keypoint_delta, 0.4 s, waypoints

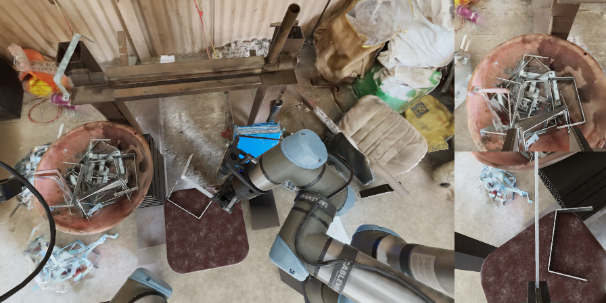R 8 634 93, -55 82 -16, 30 38 88, 3. L -393 445 88, -7 88 46, 98 -2 17, 46. Camera 1286, 6 94 34, 100 -6 0

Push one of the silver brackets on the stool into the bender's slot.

R507456576466469499462469490 L500500500504500501496500499
